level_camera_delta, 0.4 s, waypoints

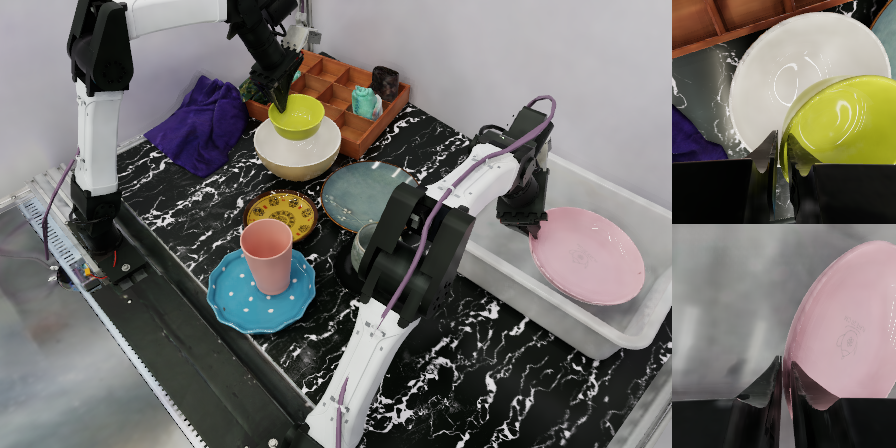R 345 706 595, 56 79 27, 81 -43 -41, 5. L -113 671 909, 38 91 14, 68 -18 -71, 5. Camera 823, 0 76 65, 100 0 0

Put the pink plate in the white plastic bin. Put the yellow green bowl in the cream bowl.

R517482514510503493495 L500495500500500499495
